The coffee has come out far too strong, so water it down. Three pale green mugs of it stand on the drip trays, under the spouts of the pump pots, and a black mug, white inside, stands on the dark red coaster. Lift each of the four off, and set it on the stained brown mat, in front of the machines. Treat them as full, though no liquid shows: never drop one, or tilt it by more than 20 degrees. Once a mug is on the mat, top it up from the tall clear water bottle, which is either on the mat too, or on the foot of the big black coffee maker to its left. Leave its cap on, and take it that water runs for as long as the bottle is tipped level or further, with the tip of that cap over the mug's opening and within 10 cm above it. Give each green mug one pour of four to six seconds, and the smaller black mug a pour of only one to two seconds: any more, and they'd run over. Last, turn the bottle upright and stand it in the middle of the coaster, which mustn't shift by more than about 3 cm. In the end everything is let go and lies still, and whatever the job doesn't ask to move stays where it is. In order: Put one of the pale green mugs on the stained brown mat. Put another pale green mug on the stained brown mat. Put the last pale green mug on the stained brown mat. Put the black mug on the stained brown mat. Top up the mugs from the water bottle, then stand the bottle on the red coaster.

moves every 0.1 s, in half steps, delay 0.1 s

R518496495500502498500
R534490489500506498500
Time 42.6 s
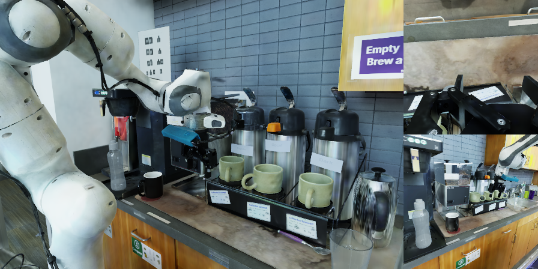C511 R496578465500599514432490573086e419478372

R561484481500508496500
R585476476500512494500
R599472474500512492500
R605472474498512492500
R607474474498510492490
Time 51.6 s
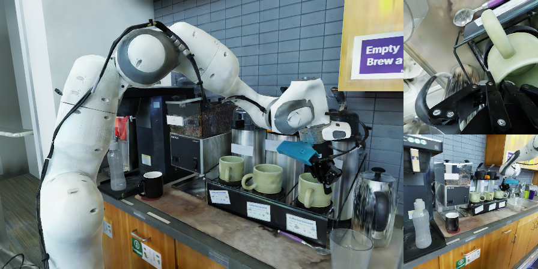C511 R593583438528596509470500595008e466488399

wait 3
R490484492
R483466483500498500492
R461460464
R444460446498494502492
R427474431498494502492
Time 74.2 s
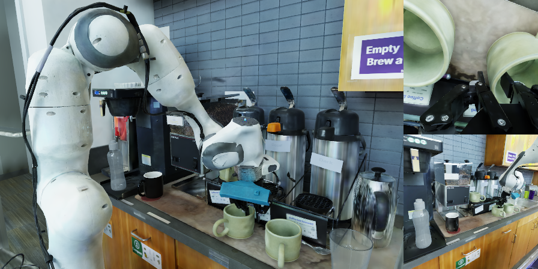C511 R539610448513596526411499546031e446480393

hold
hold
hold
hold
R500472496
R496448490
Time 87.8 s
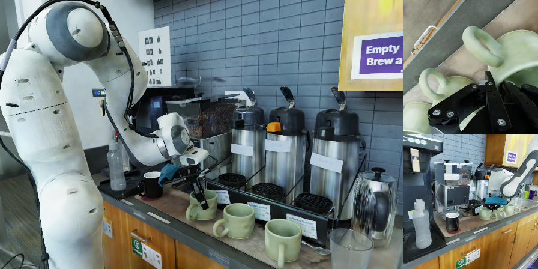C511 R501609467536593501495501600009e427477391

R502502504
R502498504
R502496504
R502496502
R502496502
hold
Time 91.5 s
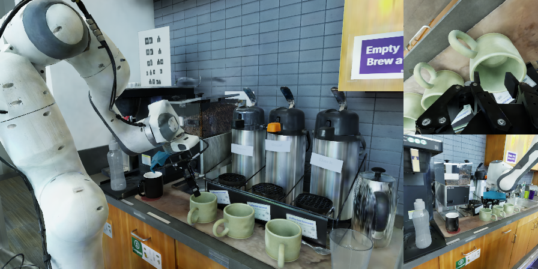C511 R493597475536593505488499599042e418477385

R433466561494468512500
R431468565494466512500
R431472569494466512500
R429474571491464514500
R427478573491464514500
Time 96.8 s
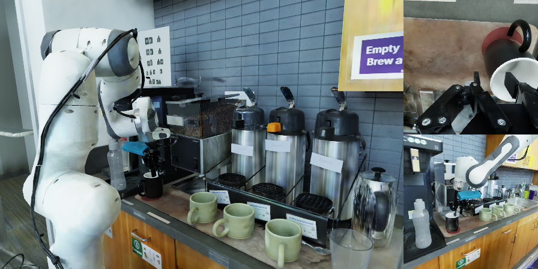C511 R451601523512598513425500567042e436482410

R506520508506502496500
R506518506506502494500
R506520506506502494500
R504520506506504494500
R504516504506504496500
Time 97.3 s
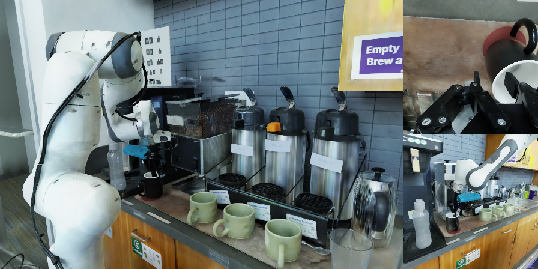C511 R451604523512598513425500566042e437483412

R502510504506504496500
R502506504506502496500
R502502502506502494500
R502502502504502494500
R502502502504502494500
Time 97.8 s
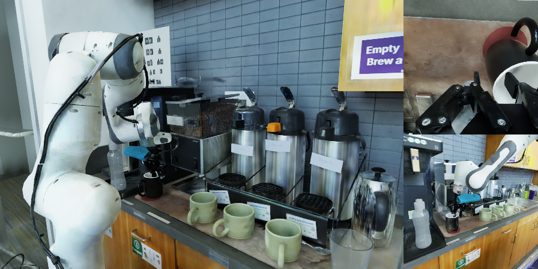C511 R452605524513598514425500567042e438483412

R502504500504502496460
R500504500504502498460
R500502498502502500461
R502500498500500500470
R502498498500500500480
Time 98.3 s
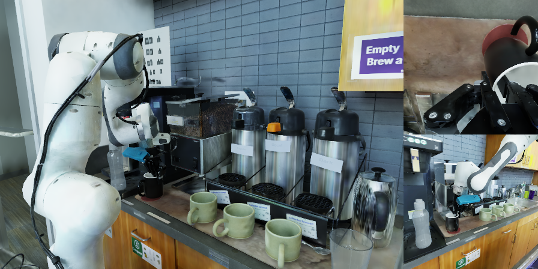C511 R451606524514598516426500567016e437483412

R502498498500500500489
R502498498500500500492
R502498498500500500492
R502498498500500500492
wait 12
R506478494
R510460490
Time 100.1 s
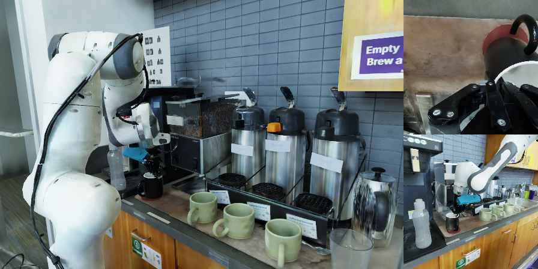C511 R452606524514598516426500568008e437483412

R529458477
R540460462
R550472450
R556484442
R552490446
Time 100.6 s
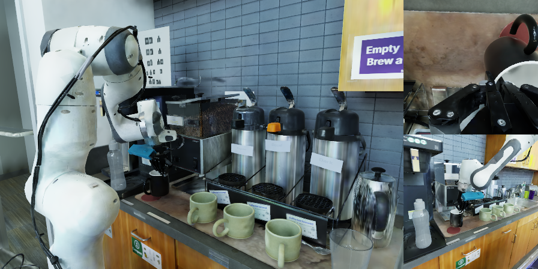C511 R462602517515598515427500568008e435481406

R548490452
R540488462
R535488467
R531486473
R527486477
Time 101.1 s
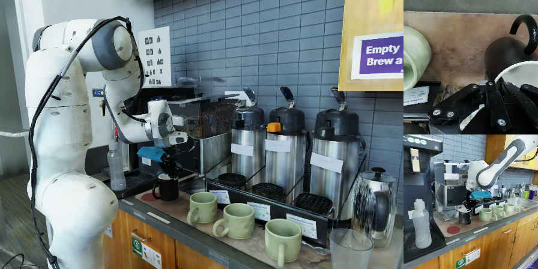C511 R471602508515598514427501569008e434479402

R523488483
R521488487
R516492491
R514496495
R508500498
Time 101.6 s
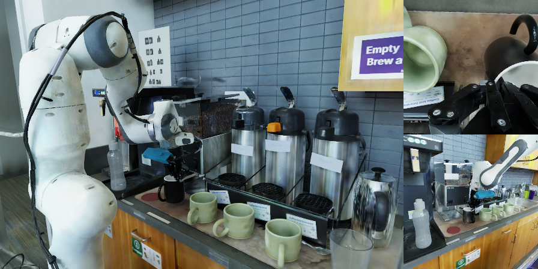C511 R477602502515598514427501569008e433479399

R506504502
R500500506
R498502510
R498502512
R497504514
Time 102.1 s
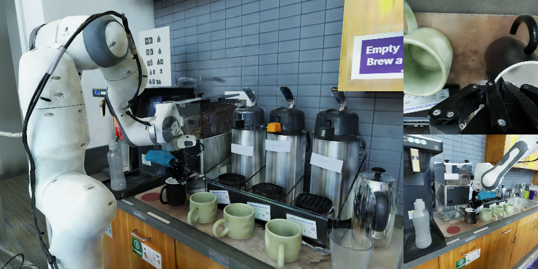C511 R479604500515598514427501569008e433479398

R499506516
R499506516
R499506518
R499504520
R499502520
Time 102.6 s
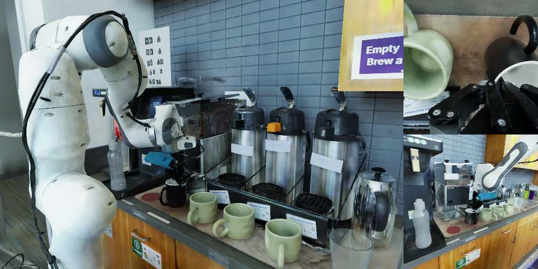C511 R479605499515598514427501569008e433479399

R499502522
R499502522
R499502522
R499502520
R499500516
R499498514
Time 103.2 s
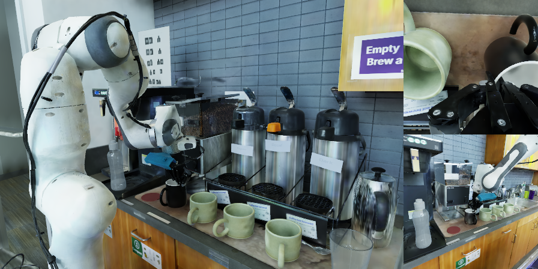C511 R479606500514598515426500568008e434479399

R498498510
R498498506
R496498502
R496498500
R496498498
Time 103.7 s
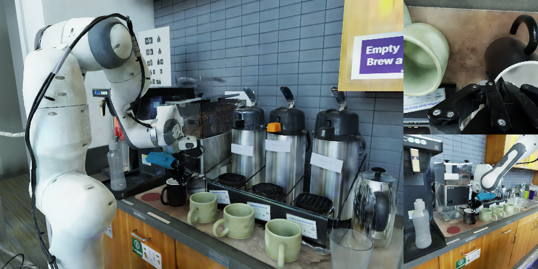C511 R479605502514598516426500567008e435479400

R494500498
R496500498
R496500498
R496500496
R498500496
R498500496
R498500496
R498500496
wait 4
R500502498
R500506498
R500508498
R500510498
R500510498
R500510500
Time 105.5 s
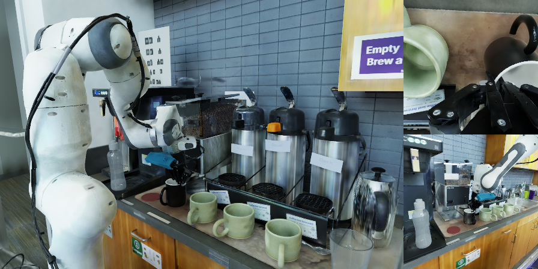C511 R478606502514598515426500567008e435479400

R502508500500500498523
R502508502500500498523
R502508502500500498522
R502508502500500498513
R502508502
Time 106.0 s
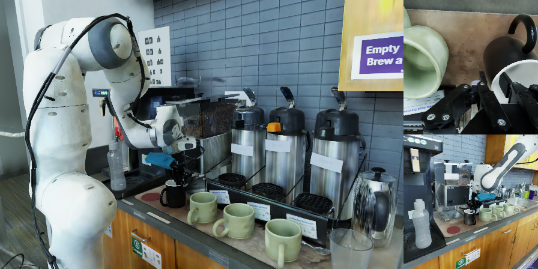C511 R478606502514598515426500567031e435479400

R502508502
R502508502
R502508502
R500506502
R500504500
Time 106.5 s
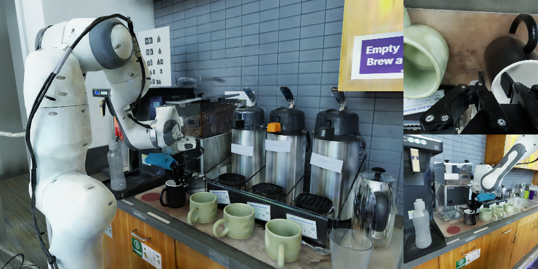C511 R478607502514598515426500567031e435479401

hold
hold
R498474496
R496448494
R486424491500506506500
R472408489498510512500
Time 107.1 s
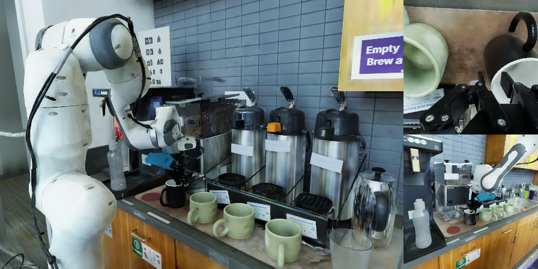C511 R479605502515598516426500568031e435479400

R454418494495518524507
R440432501495524532507
R434452509494528538517
R433466515494532542512
R431472519494536546523
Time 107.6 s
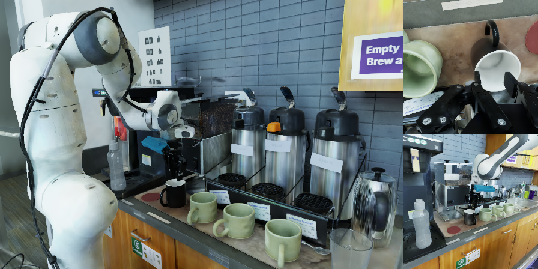C511 R472594503504599513438492578045e430478395

R431476523494536546513
R429478529496536548526
R429480533496536550518
R426480535498536550517
R426480537498534550511
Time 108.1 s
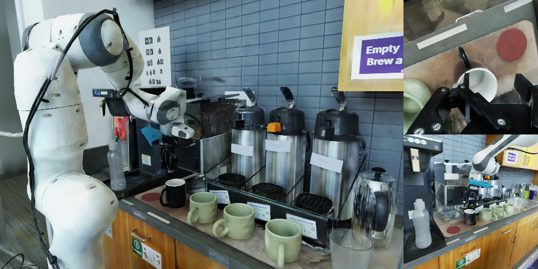C511 R461590506482597513462481590073e431478397

R426478539500534552500
R426476541502532552500
R426476541504532552500
R426474543504532552500
R424476545502532552500
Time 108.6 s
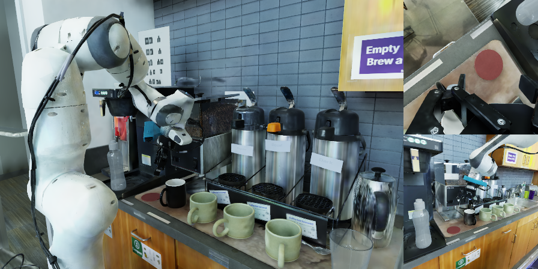C511 R449589513459589521490473596080e434479400

R424478549502530554500
R422482553500530554500
R423484559500530554500
R425488561498530552500
R427488563496528552500
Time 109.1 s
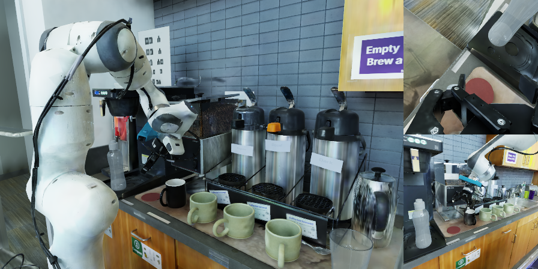C511 R436588520440574531518474595080e437480404

R431488563496526548500
R435488561496524546500
R444488558496522540500
R450488554498520538500
R456486552499518534500
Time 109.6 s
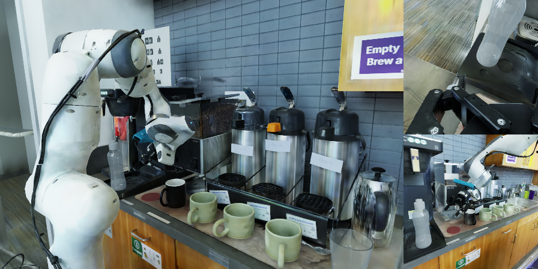C511 R425590528429560538538486592080e440483411

R460486548499516530500
R470482539501510522500
R474482537501510520500
R476482537501510520500
R479480533501510518500
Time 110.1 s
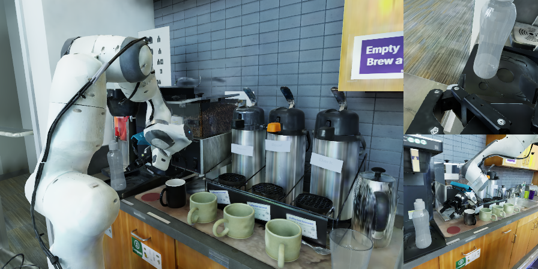C511 R420591533425552542545493589080e443485415

R479482531501508518500
R481482531501508516500
R481482529503508516500
R481482531503508516500
R481482531503508516500
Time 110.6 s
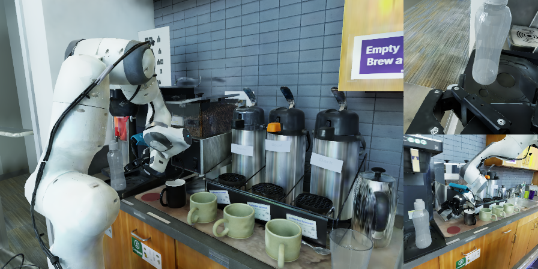C511 R417591535424548544549498587080e444486417

R483482527503508514500
R487480523503506512500
R491480522504506508500
R493478520504504508500
R493478520504504506500
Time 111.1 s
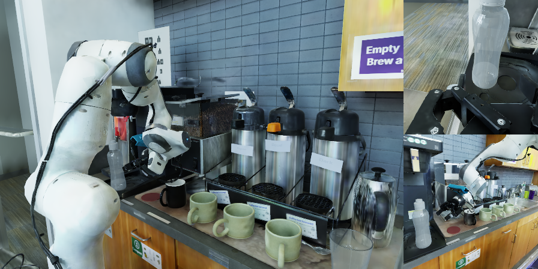C511 R416592537423545545551500586080e444487418

R493478518504504506500
R493482514504502506500
R496488508
R498494504
hold
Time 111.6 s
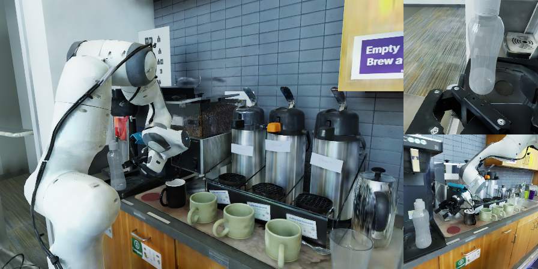C511 R415589539423543547552500585080e444487418

hold
hold
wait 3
R488506505
R471512515
R455520524
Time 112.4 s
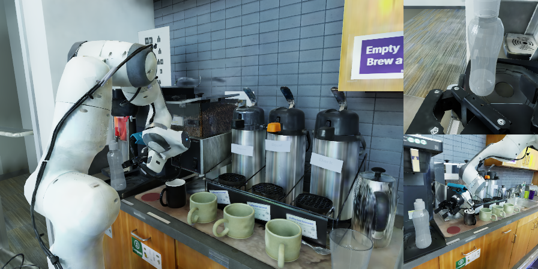C511 R414589539422542547552501585080e444488419

R443528532
R442534536
R446536538502502494500
R456534536502502494500
R463532534502502494500
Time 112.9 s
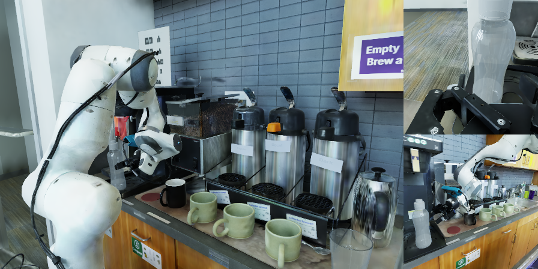C511 R404592544421541546551503586080e444490424

R469528531502502494500
R471526529502502494500
R481520521504502494500
R483518519504502494500
R485518519502502494500
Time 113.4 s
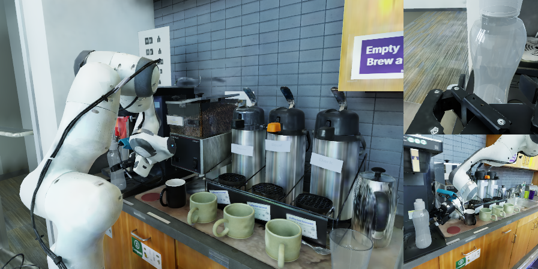C511 R398596548421541546552503586080e444493428

R487516515502502494500
R485516515502502494500
R483516515502502494500
R485514513502502492500
R485514513502502492500
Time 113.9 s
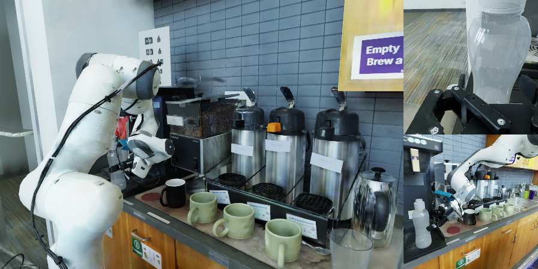C511 R396598550421540546552503586080e444495430

R485514513502502494500
R490512512502502494500
R494512510504502494500
R498510508504502494500
R498510506502502494500
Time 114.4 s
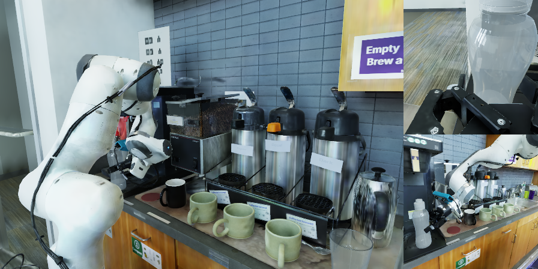C511 R394598551421540546552503585080e444496432

R498508506502500492500
R498508506502500492500
R498506504502500494460
R498504502502500496460
R500504500500500498460
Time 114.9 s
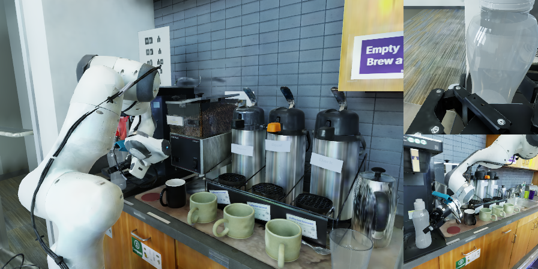C511 R394599552422542547552501585072e444496432

R502502500500500500460
R502502500500500500460
R502502500500500500460
R502502500500500500460
hold
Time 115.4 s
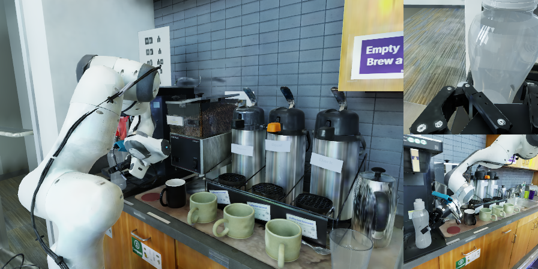C511 R394599552423542547552500585058e444496432

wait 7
R513484485494504508490
R525466471485510517490
R540452454477516529490
R549440434470520537490
R553430418468520543490
R552422412466520545490
R550420408466520545490
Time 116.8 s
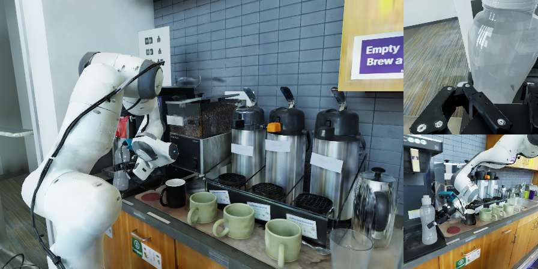C511 R402596547421535550559520578058e446493428

R546420406464520545490
R544420404464520545490
R544422404464518545490
R544422404466516547490
R546424406466516547490
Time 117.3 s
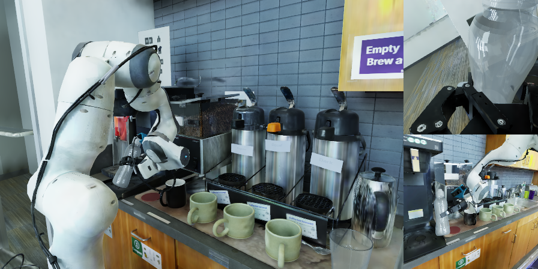C511 R413588535420524554558550564058e446487418

R546428406468516547490
R546430408468518547490
R542436410470518545490
R538442411470518543490
R531448417472516539490
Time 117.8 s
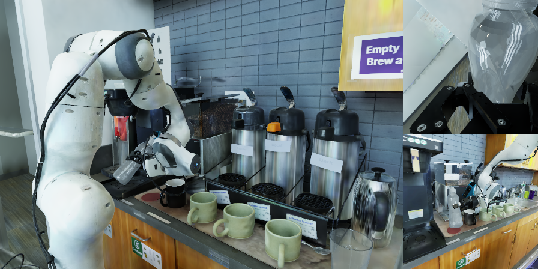C511 R424581522421514560548574547058e445483409

R527452421474516537490
R521456429479514533490
R519458433481514531490
R515460439483514527490
R514462443483512525490
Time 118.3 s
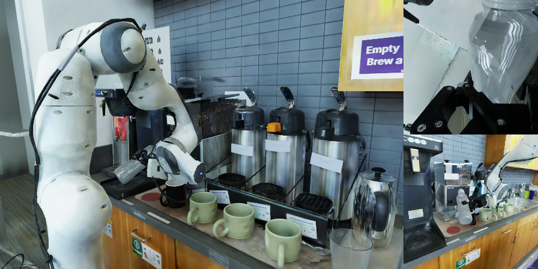C511 R431579512425508566537588531058e443481403

R506462456489508520490
R504462458489508518490
R504464462491506518490
R501464466493506516490
R501466466493506516490
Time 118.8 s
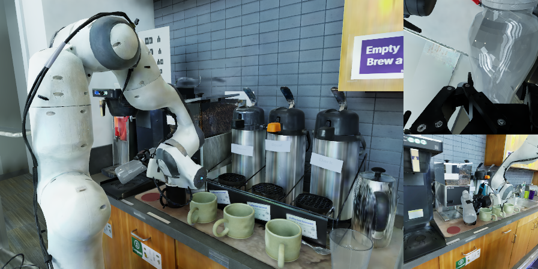C511 R434578507428507569531592523058e440480399

R501466466493506516490
R501466468493506514490
R501466468493506514490
R501464468493506514490
R499464470495504514490
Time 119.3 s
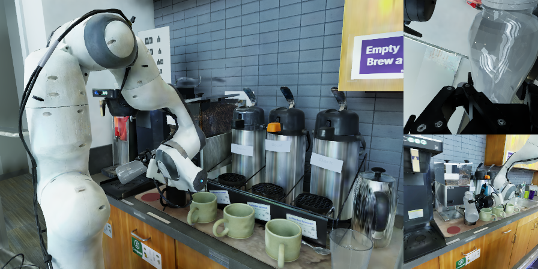C511 R436578504430507571528594518058e439479398

R495464474498502512490
R493466478500502510490
R493468482500500508490
R493468482500500508490
R493466482500500508490
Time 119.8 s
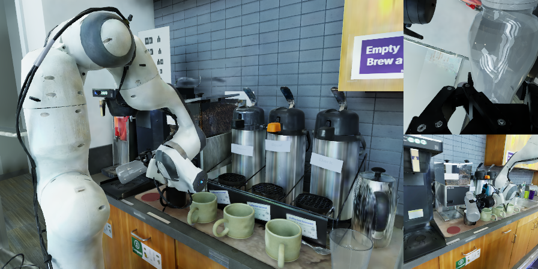C511 R437578503431506572526595517058e438479397

R495472484500500506490
R497478488
R496488494
R498494498
hold
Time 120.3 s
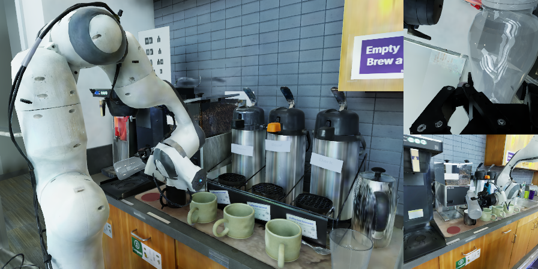C511 R436574501431504572523596517058e435478394

R500504502
R502504504
R502504504
R502504504
R502504504
R502504504
R502504504
R502504504
R502502504
R502502504
